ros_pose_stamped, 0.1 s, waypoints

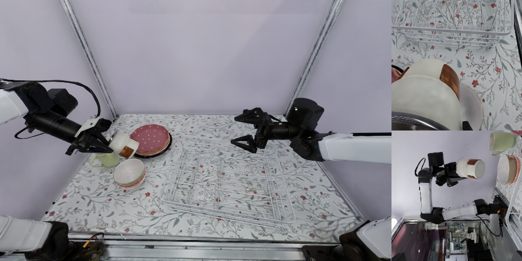R 269 -111 272, 0 100 -1, 0 -1 -100, 91. L 228 293 232, 7 -68 -73, -100 0 -9, 6. Camera -93 8 579, 77 2 -64, 2 -100 -1
right_pose: {position: {x: 0.2690, y: -0.1107, z: 0.2725}, orientation: {x: -0.709, y: -0.001, z: 0.002, w: 0.705}}
right_gripper: {position: 0.0908}
left_pose: {position: {x: 0.2281, y: 0.2931, z: 0.2324}, orientation: {x: 0.646, y: -0.668, z: 0.290, w: 0.230}}
left_gripper: {position: 0.0056}

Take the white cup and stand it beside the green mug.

right_pose: {position: {x: 0.2692, y: -0.1110, z: 0.2673}, orientation: {x: -0.713, y: 0.008, z: 0.008, w: 0.701}}
right_gripper: {position: 0.0914}
left_pose: {position: {x: 0.2058, y: 0.3235, z: 0.2230}, orientation: {x: 0.647, y: -0.691, z: 0.235, w: 0.221}}
left_gripper: {position: 0.0000}
